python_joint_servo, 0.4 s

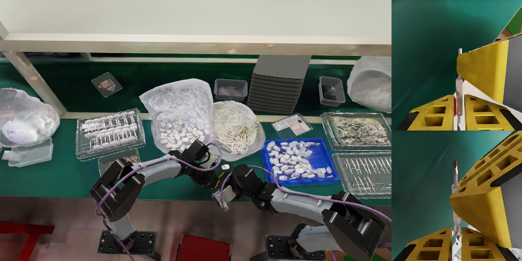R joints 49 80 29 8 0 -90, 231 -46 72, 48 55 -68, 45 52 73, 4. L joints -43 101 58 -22 34 -18, 215 -14 72, -12 -65 -75, -49 -61 62, 5. Camera -115 44 965, 54 2 -84, 3 -100 -1
right.servo_j([0.853, 1.401, 0.514, 0.133, -0.005, -1.570])
right.gripper.move(0.004)
left.servo_j([-0.746, 1.756, 1.005, -0.383, 0.595, -0.314])
left.gripper.move(0.005)

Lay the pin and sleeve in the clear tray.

right.servo_j([0.854, 1.401, 0.514, 0.133, -0.005, -1.572])
right.gripper.move(0.019)
left.servo_j([-0.744, 1.762, 1.016, -0.389, 0.596, -0.312])
left.gripper.move(0.000)
